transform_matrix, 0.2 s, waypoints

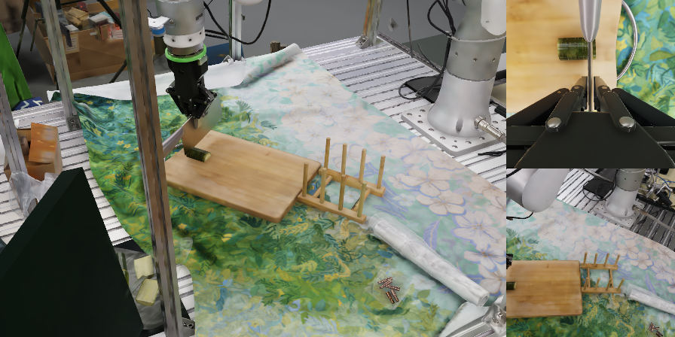R 683 -177 100, -7 -5 -100, 55 -84 0, 5. Camera 1102 989 845, -36 -73 -58, -90 44 0
matrix: 0.834 0.547 -0.073 0.683 0.545 -0.837 -0.045 -0.177 -0.086 -0.002 -0.996 0.100; gripper: 0.005

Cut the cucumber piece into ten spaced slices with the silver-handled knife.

matrix: 0.834 0.546 -0.077 0.678 0.544 -0.838 -0.043 -0.175 -0.088 -0.006 -0.996 0.091; gripper: 0.000
